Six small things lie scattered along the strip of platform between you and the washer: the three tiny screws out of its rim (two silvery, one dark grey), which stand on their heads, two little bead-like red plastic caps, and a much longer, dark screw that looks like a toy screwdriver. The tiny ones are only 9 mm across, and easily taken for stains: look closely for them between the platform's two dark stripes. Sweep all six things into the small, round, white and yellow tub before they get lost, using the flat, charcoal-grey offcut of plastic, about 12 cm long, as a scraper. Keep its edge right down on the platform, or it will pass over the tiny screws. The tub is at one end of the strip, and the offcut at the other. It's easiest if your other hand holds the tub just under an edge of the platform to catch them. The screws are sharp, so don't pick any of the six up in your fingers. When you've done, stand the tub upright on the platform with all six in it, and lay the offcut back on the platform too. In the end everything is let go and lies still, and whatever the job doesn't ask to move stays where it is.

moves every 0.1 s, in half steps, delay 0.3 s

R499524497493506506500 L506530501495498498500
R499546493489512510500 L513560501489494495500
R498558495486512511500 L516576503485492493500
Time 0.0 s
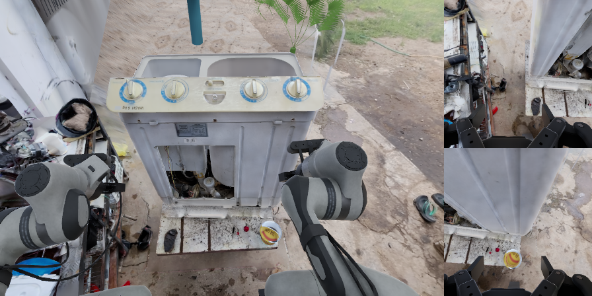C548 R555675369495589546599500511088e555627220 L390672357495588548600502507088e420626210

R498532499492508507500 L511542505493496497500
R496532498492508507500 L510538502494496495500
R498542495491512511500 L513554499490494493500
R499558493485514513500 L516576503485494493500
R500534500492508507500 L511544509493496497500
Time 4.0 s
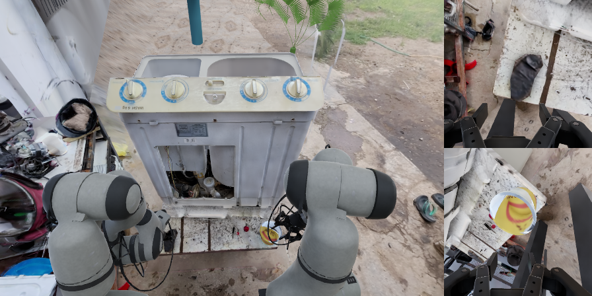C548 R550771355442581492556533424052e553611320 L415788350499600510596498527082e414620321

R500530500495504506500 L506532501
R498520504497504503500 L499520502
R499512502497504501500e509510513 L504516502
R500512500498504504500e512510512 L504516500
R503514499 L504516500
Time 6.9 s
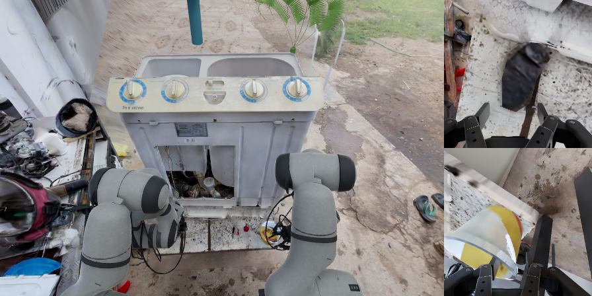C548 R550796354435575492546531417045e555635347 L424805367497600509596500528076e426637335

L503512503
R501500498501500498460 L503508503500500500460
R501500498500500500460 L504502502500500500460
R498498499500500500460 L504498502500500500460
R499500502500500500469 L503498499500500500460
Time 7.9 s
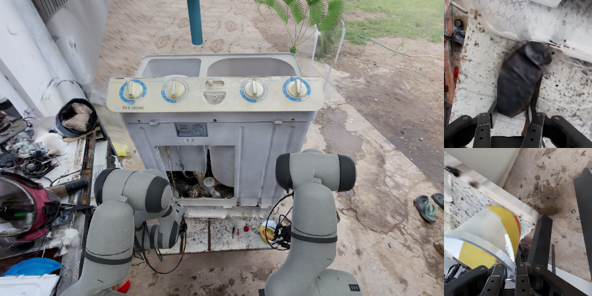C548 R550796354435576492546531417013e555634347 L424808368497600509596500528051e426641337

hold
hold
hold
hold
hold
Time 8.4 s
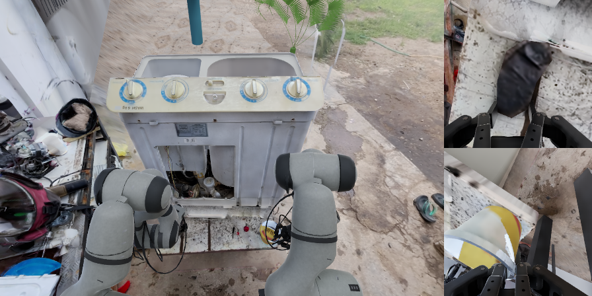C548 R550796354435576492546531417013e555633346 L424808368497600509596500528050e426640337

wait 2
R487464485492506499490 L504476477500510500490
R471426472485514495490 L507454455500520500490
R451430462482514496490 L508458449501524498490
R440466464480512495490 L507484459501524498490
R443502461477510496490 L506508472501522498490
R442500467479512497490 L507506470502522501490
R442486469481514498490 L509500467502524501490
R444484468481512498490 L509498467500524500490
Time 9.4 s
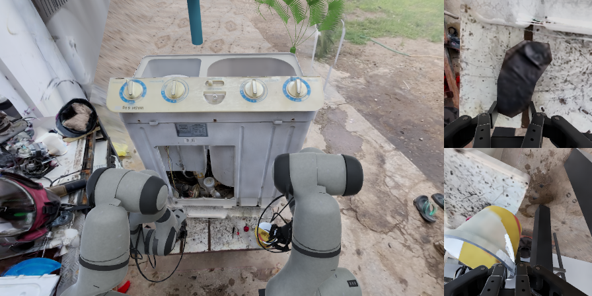C548 R538786345436576487536514408013e549622336 L426803358499600509600500507050e426634333

R442490467481512498490 L503500484500512500490
R441494466481512498490
R442494467482512496490
R442500469484510497490
R438510472487508499490
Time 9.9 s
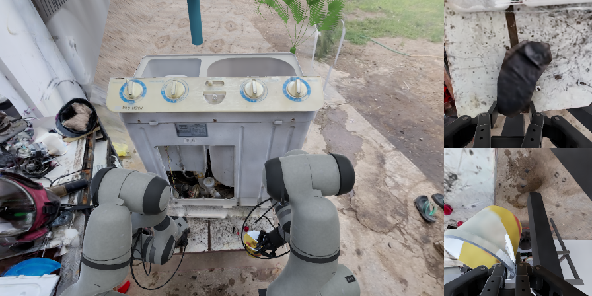C548 R524783337435574481526497403013e542620333 L428803352500600509600500493050e427636334

R439518470487508501490
R465514484492504499490
R466518489494502499490
R454524486493504501490
R439534470490504502490
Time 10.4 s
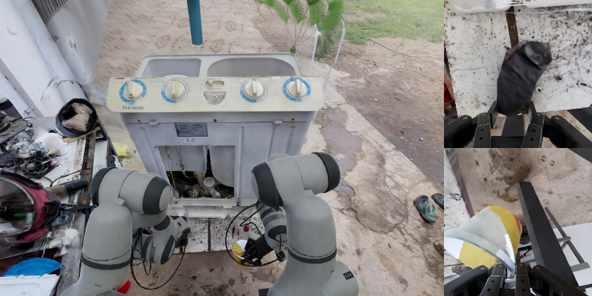C548 R508785328435572476518483403013e535621333 L428803352500600509600500493050e427636334

R463524485
R465520491496502500490
R456522486495504502490
R438534472490504502490e475542526
R462526483e485528519
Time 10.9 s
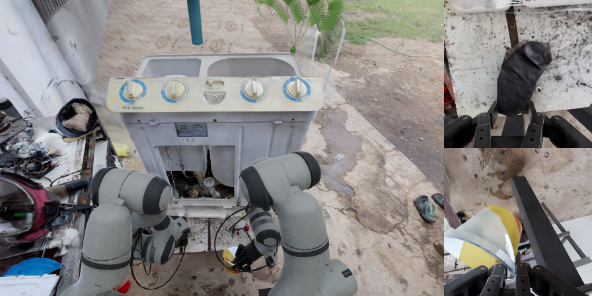C548 R498790324434570473516477404013e528628337 L428803352500600509600500493050e427636334

R465522495496504498490
R453524496496508498490
R436538482495506498490
R462530487
R466526502499506497490
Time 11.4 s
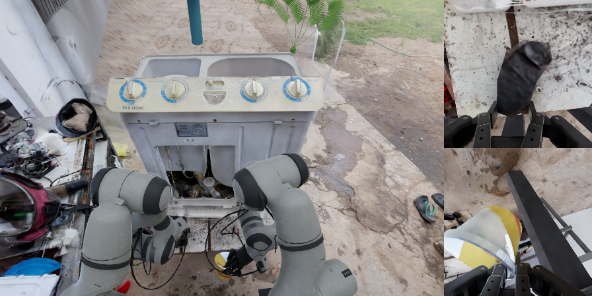C548 R484796319432567472511471405013e522635341 L428803352500600509600500493050e427636334

R458528510502512496490
R438544501500512496490
R460534495500504496490
R463528503500506496490
R458530510500512496490
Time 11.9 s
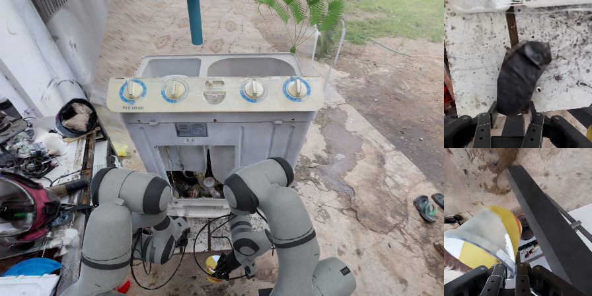C548 R472805317432569475503469405013e515643342 L428803352500600509600500493050e427636334

R440544501501512494490
R462534496501506494490
R467520514501510494490
R470512528501516494490
R463518527501514492490
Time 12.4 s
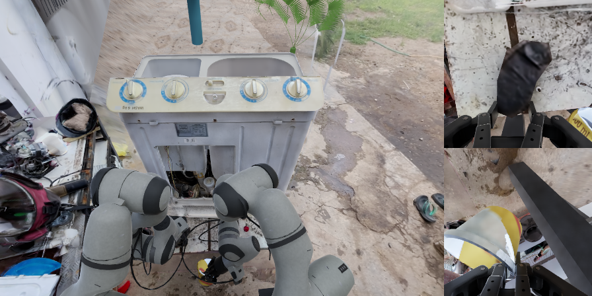C548 R462813317433572479496468405013e507650342 L428803352500600509600500493050e427636334

R473518507501508494490
R481510513501508494490
R490504522501510494490
R491502525501508494490
R489500515500506496490
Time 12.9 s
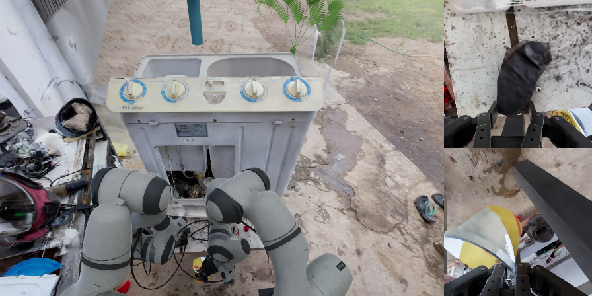C548 R454817322436576487483469406013e503653340 L428803352500600509600500493050e427636334

R491500511500506496490
R491500511502506496490
R492500514502506496490
R492500512501506498490
R496500509
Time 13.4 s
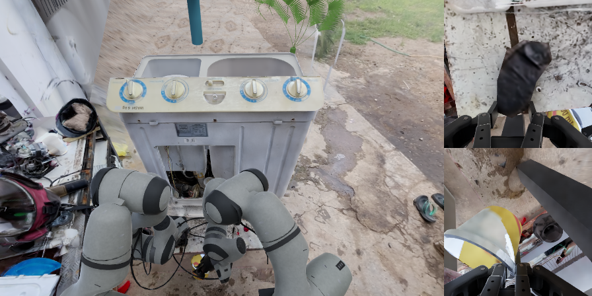C548 R452817326438578491477470407013e501653339 L428803352500600509600500493050e427636334

hold
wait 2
L501516498
L501532498
L504532502
L505518504
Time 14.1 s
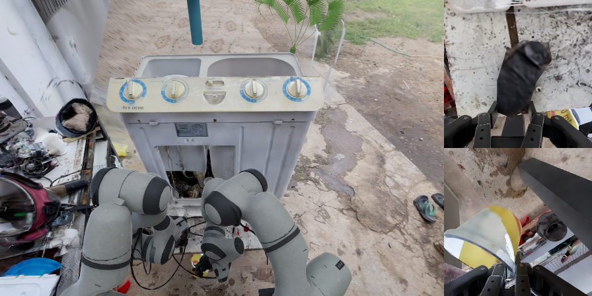C548 R451817328439579493473471408013e501653338 L428803352500600509600500493050e427636334

L511502500
L514502498
L522500495
L527500495
L529500494
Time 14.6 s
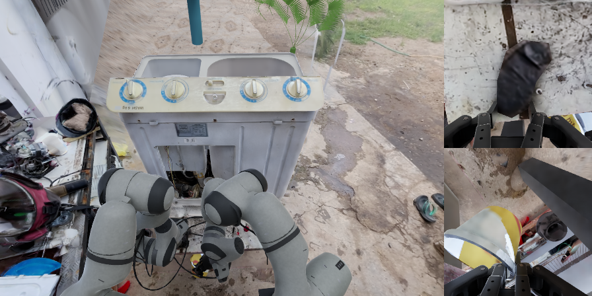C548 R451817328439579493473471408013e501653338 L429808352501600510600500493050e429642337

L528500495
L528500495
L528500495
L521500498500512500490
L514500504500522500490
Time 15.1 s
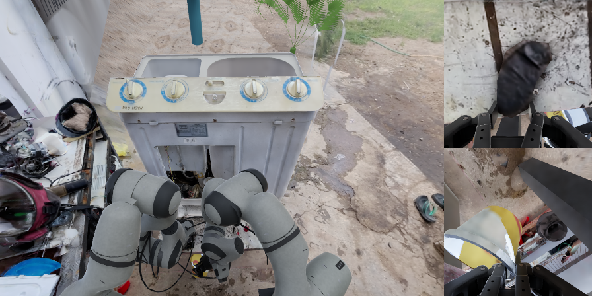C548 R451817328439579493473471408013e501653338 L437808350501600510600500493050e434642335

L504500511500526500490
L503500512500530500490
L505500509498532499490
L502500510498532499490
L502500510500530500490
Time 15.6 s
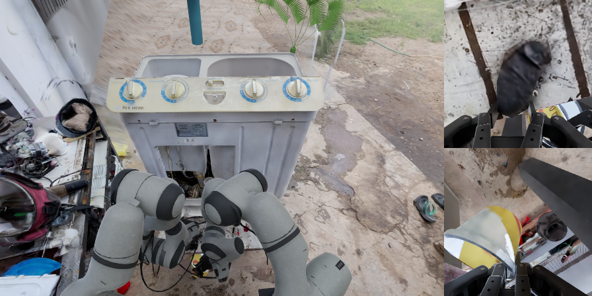C548 R451817328439579493473471408013e501653338 L441808351502599510597500476050e437642334

L504500511500530500490
L507500508499532502490
L506502507499532502490
L506500505500532500490
L508500501500532500490
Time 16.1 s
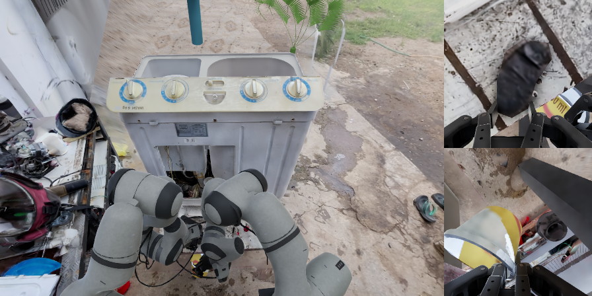C548 R451817328439579493473471408013e501653338 L442808353506599508584500445050e435641335

L509500500500530500490
L510502498499530502490
L510502493499532502490
L508500493499532502490
L503500488500520500490
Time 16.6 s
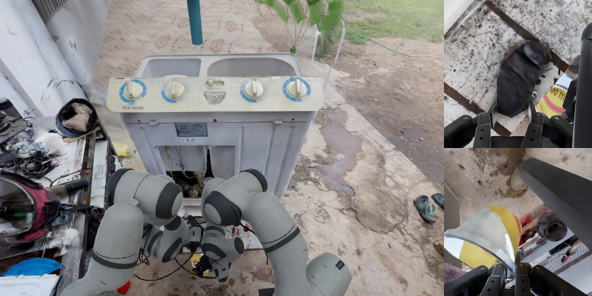C548 R451817328439579493473471408013e501653338 L445808353508599507566500425050e435641335

L497500488500508500490
L498500484
L500500485499504502490
L501500494
hold
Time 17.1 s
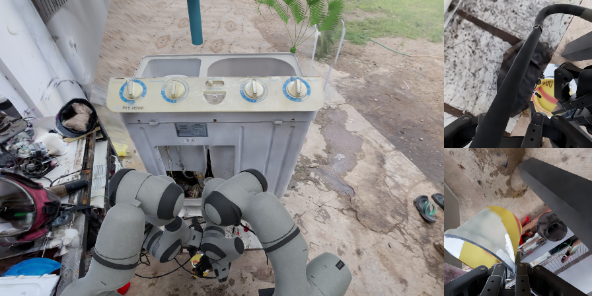C548 R451817328439579493473471408013e501653338 L446808350509599505550500413050e436641334

hold
hold
hold
R530500502 L511480514500488500490
R560500503 L526458529500476500490
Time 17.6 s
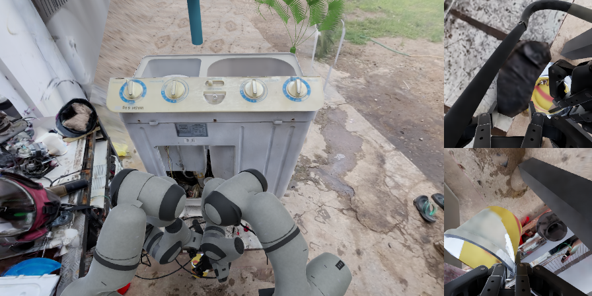C548 R451817328439579493473471408013e502653339 L447808349509599505549500413050e437640333

R559496505 L528456526500480500490
R555494505 L527480508497478501490
R556496501 L529504498500472500490
R551496499 L532506501500478500490
R554494502 L533500504500478500490
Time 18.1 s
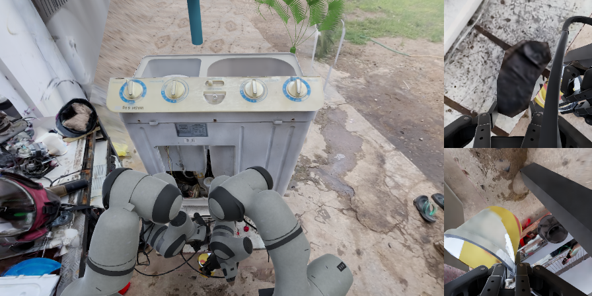C548 R461818329439579493473471408013e505652342 L451802354508600506561500421050e437634329

R561496506 L529500504500472500490
R552496502 L525500503500478500490
R552496502 L531500499500478500490
R559496500 L531500503500470500490
R552496502 L526500505502478501490
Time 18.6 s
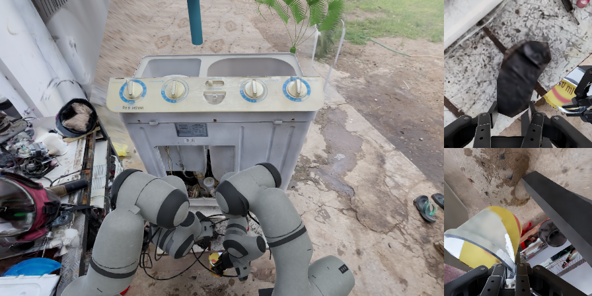C548 R476818330439579493473471408013e511651345 L458802354506600507578500438050e442635327

R553494504 L530500501502478501490
R560496503 L530502502500470500490
R552496502 L524502504500478500490
R552496502 L529502504500478500490
R558498502 L529502504500472500490
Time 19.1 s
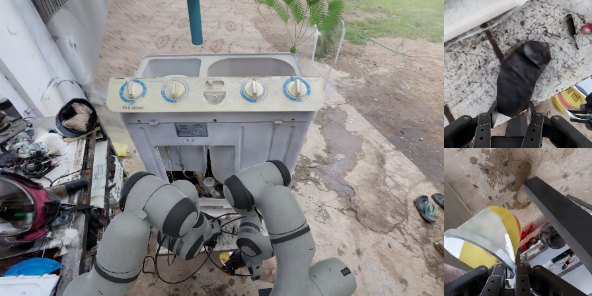C548 R490818330439579493473471408013e517651348 L465802354504600509591500459050e449635323

R552498502 L527502503500478500490
R554498502 L527502503500478500490
R561498501 L524502504502472501490
R553498500 L527502503502478501490
R552498502 L532502501499478502490
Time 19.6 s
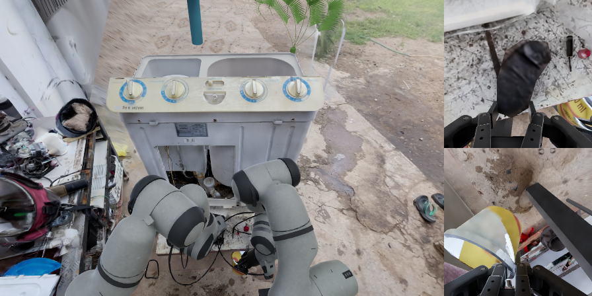C548 R506817331439579493473472408013e525651352 L473802355502600509599499483050e456636318

R559500500 L529502504500470500490
R552498502 L525500509500478500490
R545498503 L523502502502482501490
R539500500 L516504503499480502490
R538500499 L521502503500484500490
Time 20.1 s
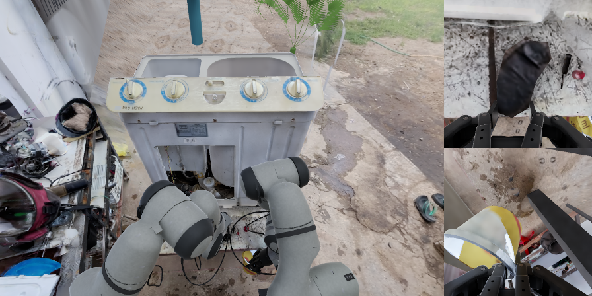C548 R522817332439579494473472408013e532652354 L481802356500600509600499506050e462637313

R530500501 L519500502500486500490
R522498499 L509500504502490501490
R511500500 L512502503502490501490
L514502502500488500490
L514502502500488500490
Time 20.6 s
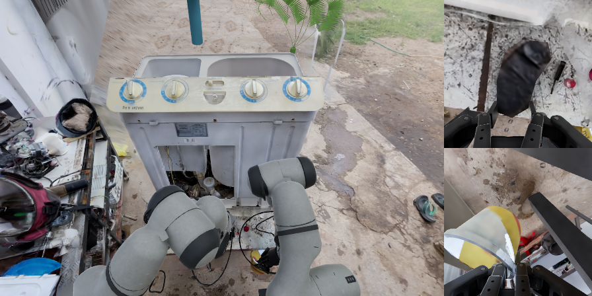C548 R530817332439579493473471408013e537653356 L485803356498600509598500520050e466638310

L515500505500488500490
L514502502500488500490
L513502499499488502490
L508502501502494501490
L504500502
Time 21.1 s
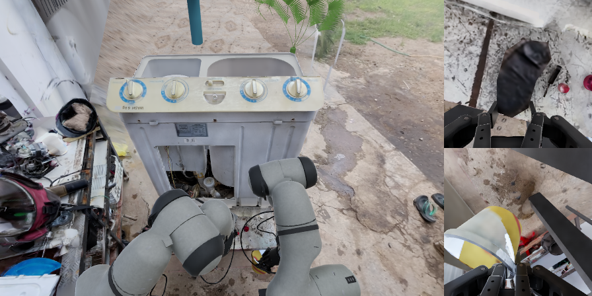C548 R530817332439579493473471408013e538653356 L489803357497600509595500531050e468639307

hold
hold
hold
hold
hold
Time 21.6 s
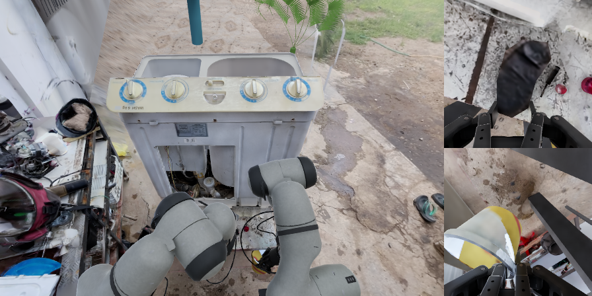C548 R530817332439579493473471408013e537654356 L490803357497600509594500535050e470640305

hold
R504498500 L500518500
R509496500 L501534498500502500490
R507496499 L506532501
R503498499 L510514502
L518498504
L523500504
L539500507
